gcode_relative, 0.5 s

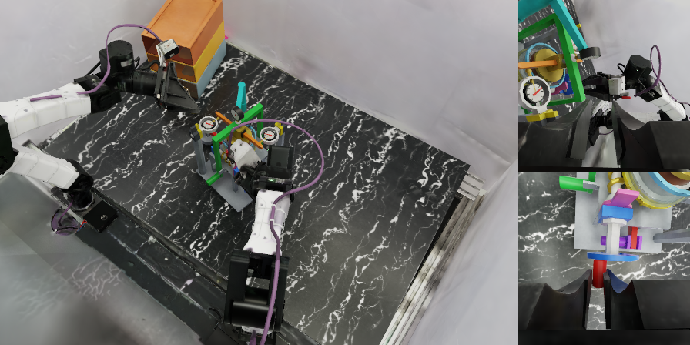R 272 -86 134, 20 68 -71, 98 -12 17, 15. L 294 111 298, 54 -84 -11, -27 -29 92, 26. Camera -167 -423 1105, 42 31 -85, 60 -80 1

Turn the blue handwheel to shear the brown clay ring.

T1 G91 G1 X0.0 Y0.8 Z0.0 A0.0 B0.0 C0.1 S8.3
T2 G91 G1 X0.0 Y0.0 Z0.0 A0.0 B0.0 C0.0 S25.9
